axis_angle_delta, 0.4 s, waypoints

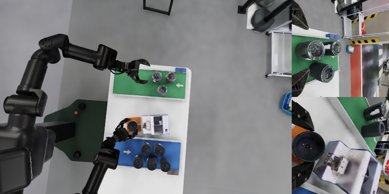R 464 156 65, 53 47 -71, 66 -75 0, 75. L 545 499 153, 82 2 -57, 2 -100 0, 94. Camera 542 259 1283, -2 8 -100, 99 11 -1

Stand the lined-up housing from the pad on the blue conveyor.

right position: 0.1 -0.4 1.3; rotation: -0.12 -0.22 0.97 0.3; gripper: 2.8
left position: 1.7 -0.2 -1.6; rotation: -0.61 0.46 -0.65 0.1; gripper: 9.4
